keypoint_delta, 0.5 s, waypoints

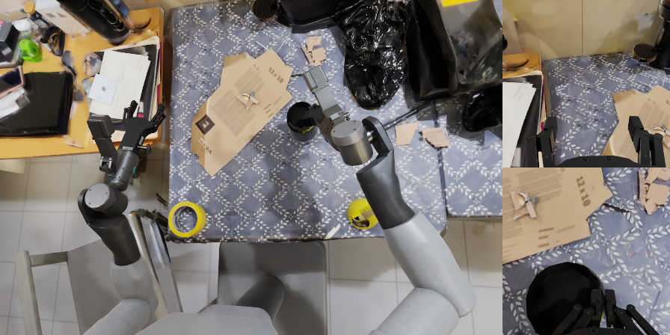R 1 819 299, -27 76 59, 91 0 42, 5. L -419 712 296, 18 26 95, 98 -1 -18, 72. Camera 956, -20 97 17, 98 20 0

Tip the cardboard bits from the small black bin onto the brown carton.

R502504499503501502494501498
